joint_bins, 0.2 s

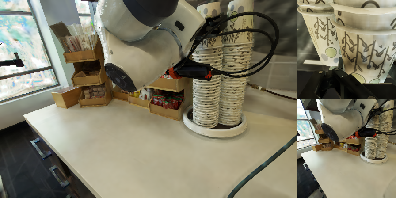R joints -50 10 18 -117 148 122 -156, 689 -332 367, 96 -10 26, 10 99 1, 72. Camera 206 -510 342, 67 63 -39, 65 -75 -11

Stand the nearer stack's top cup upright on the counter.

130 128 126 128 128 128 128 207
